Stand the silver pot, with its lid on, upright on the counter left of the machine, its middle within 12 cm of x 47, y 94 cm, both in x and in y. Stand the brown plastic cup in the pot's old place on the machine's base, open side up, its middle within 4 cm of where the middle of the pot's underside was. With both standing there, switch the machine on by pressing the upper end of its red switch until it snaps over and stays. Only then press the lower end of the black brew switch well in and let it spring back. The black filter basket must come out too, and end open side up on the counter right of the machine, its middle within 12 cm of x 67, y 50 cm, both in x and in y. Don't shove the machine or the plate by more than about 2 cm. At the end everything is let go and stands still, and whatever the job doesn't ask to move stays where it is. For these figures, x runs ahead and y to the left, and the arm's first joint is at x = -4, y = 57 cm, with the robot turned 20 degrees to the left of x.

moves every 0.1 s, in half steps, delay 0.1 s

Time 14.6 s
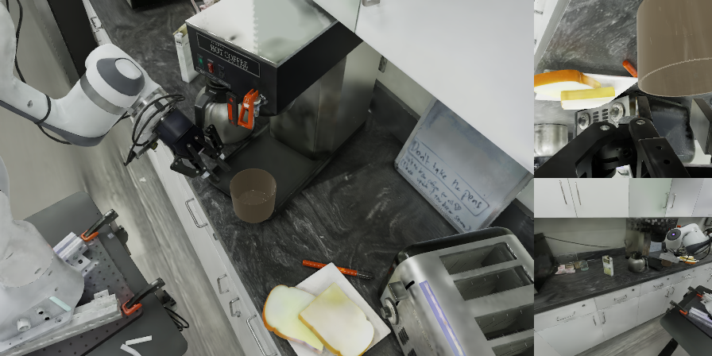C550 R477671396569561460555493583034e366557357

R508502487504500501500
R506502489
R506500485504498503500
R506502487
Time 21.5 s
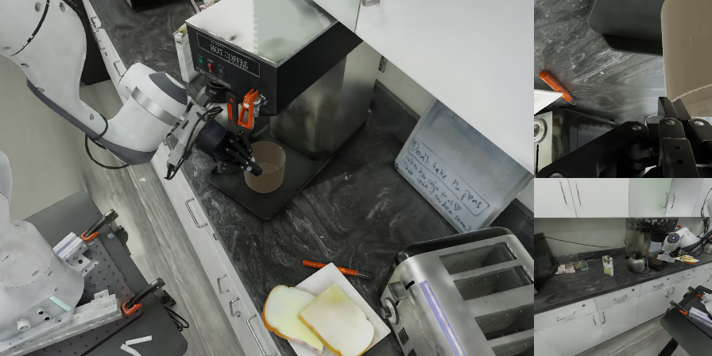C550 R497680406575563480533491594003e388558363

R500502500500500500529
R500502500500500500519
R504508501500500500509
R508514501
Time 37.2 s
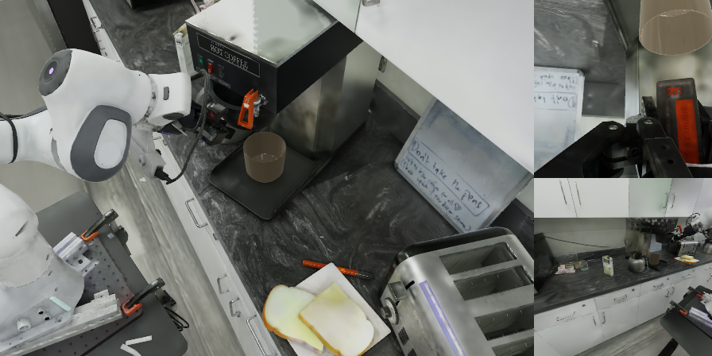C550 R481642401558570542442500581026e359578300

R477498473e468546464
R487498488
R493500493
R493500491
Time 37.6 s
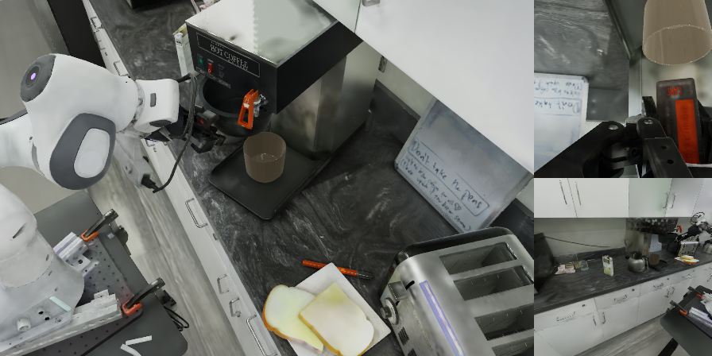C550 R477641396558571541442500581026e353585294

R490500487
R488500484e485534478
R490498487e489534478
R491498489
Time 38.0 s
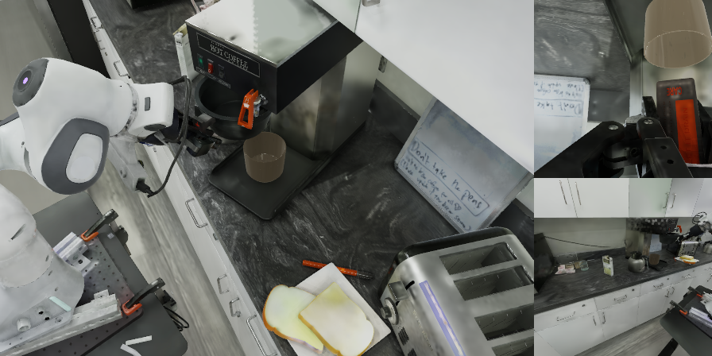C550 R475642394558571541442500581026e351589292

R495498495
hold
hold
hold
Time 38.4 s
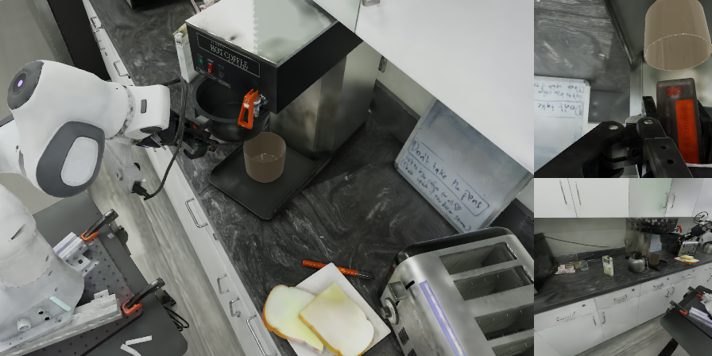C550 R474642393558571541442500581026e350592290

hold
R501522496
R497546494
R523556495500496500490
R551542499502494500490
R564532502502494500490
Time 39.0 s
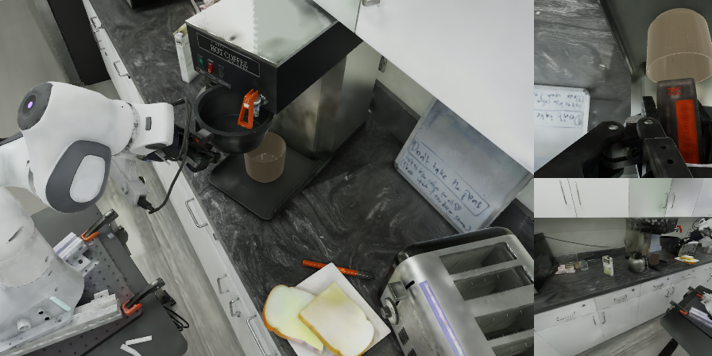C550 R476650391557571542441500581026e352587293

R561528508500492500490
R562528502500494500490e588474509
R571526499502494502490e592484506
R546516504
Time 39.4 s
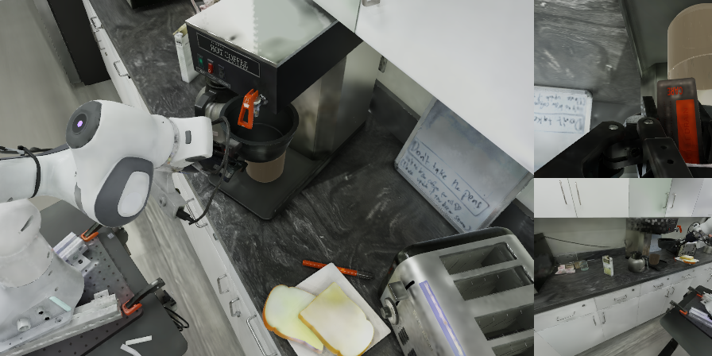C550 R487655391555571544438500578026e367578297

R542520503500496500490
R549526496
R569536497500496500490
R546520506e559500508
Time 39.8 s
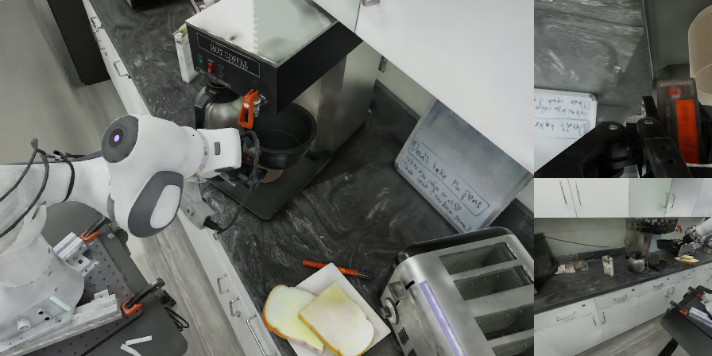C550 R499661391553571546436499576026e382575300

R540522501
R547530492
R569536497
R546522506
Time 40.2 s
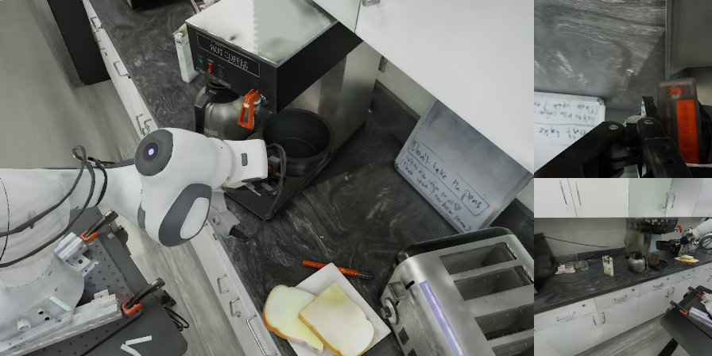C550 R509666390553571546435499576026e394576303

R540522501
R547530492
R567540497
R544522506
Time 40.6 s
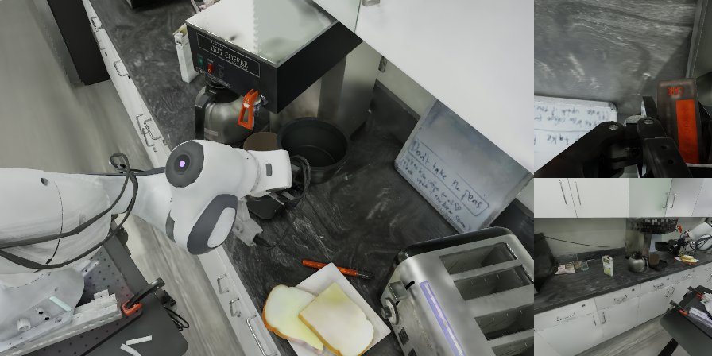C550 R519672390553571546435499576026e405578305

R540522503
R546530500
R565542509
R543526512
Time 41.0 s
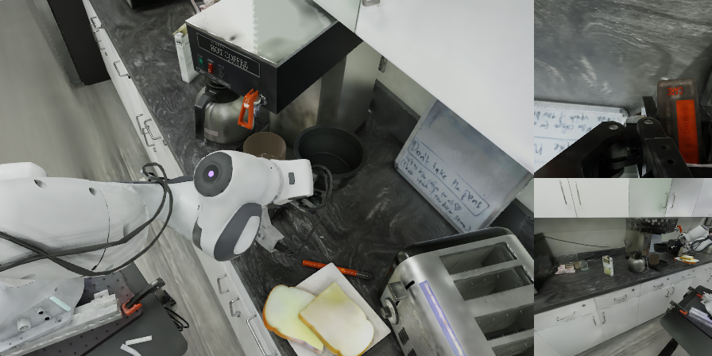C550 R529679390553571546435499576026e415582307

R539522509
R543528510498498498490
R561542524
R542526520
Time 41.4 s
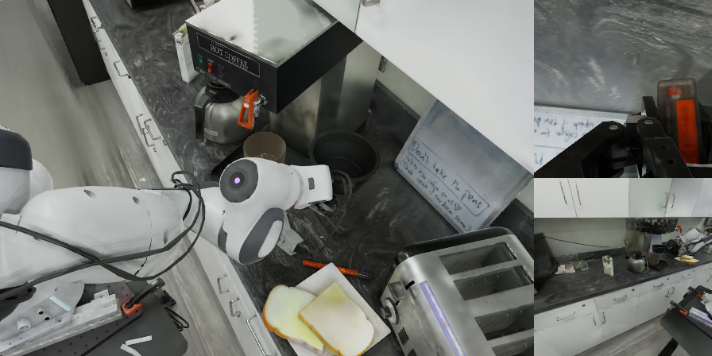C550 R538685393552571547434499575026e424588309

R536524515e537516529
R540526519e539516537
R552536535500500498490
R539524529
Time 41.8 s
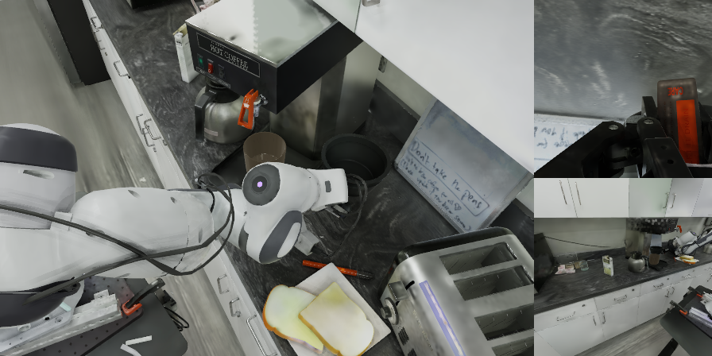C550 R546691397552571547434499575026e433594314

R523522507
R512524502
R515528512
R516522514
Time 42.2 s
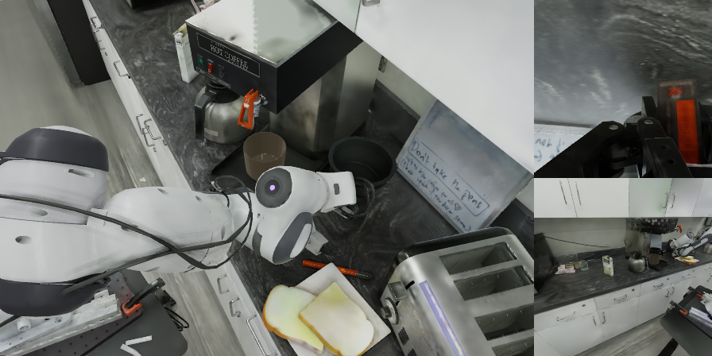C550 R550696399553571547434500575026e439598318

R513512506
R506510501
R504512503
R504512503
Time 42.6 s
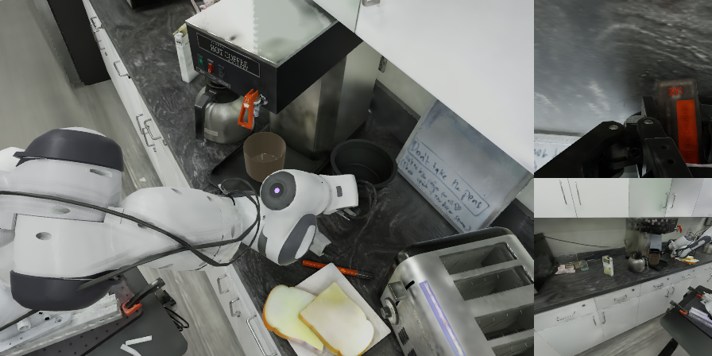C550 R552701401553571547434500575026e442601320

R504512503
R502512502
R502506502
hold
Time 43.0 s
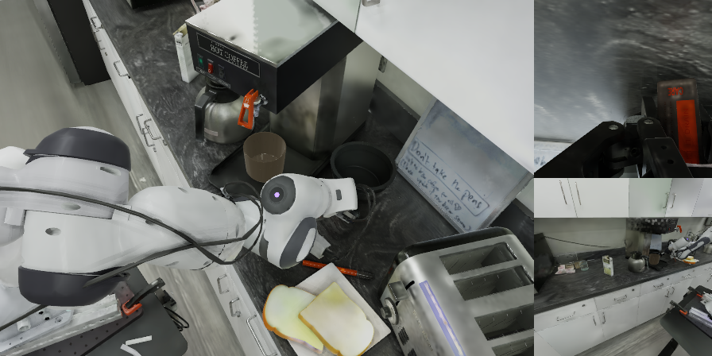C550 R552703401553571547434499575025e443602322

hold
hold
hold
R500500500500502500527e502494512
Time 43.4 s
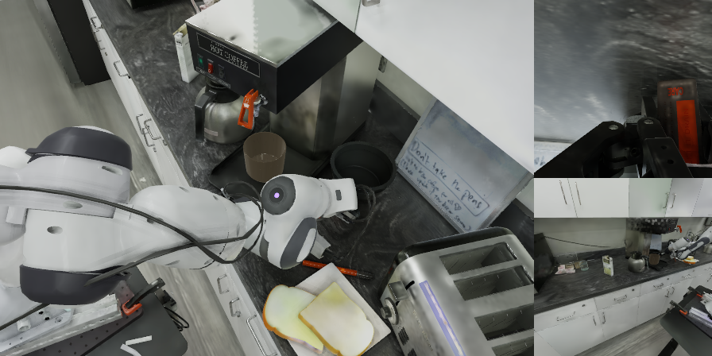C550 R552704401553570547434500575025e443602322

R500500498500502500527e500494512
R500500498500500498527
R500498500500500498518
R493484493500500500509
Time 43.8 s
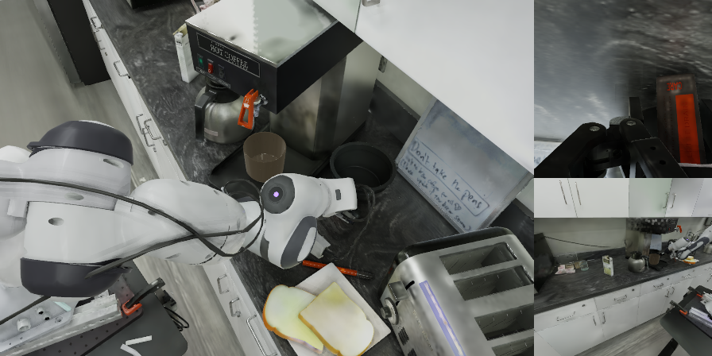C550 R552704401554570547434500575048e443601323

R485466490e477478475
R473444474
R464438467
R463438473
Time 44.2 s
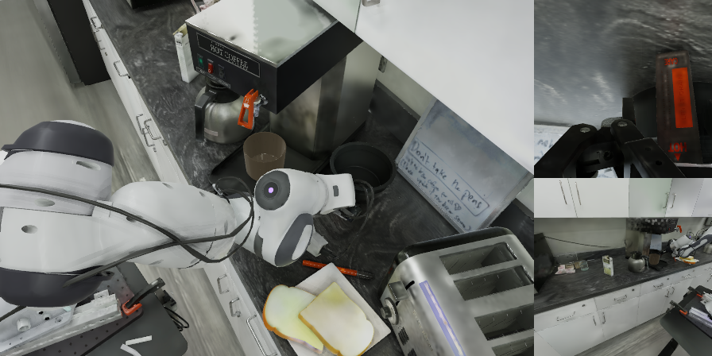C550 R550697399554570547434500576053e440598320

R467442475
R474458482
R480470485
R491488495
